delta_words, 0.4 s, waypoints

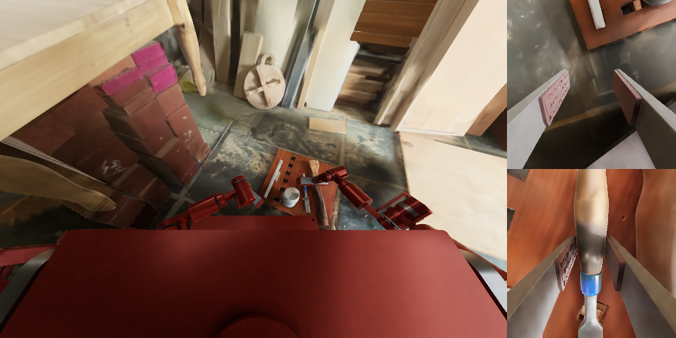R 343 868 428, 2 94 34, 100 -1 -3, 29. L -11 748 283, 15 98 16, 73 0 -68, 45. Base. Camera 928, 0 85 53, 100 0 0

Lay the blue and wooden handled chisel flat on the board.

R left 1 down 13 near 2 tipaway 0 close 29 L right 0 tipnear 1 close 1
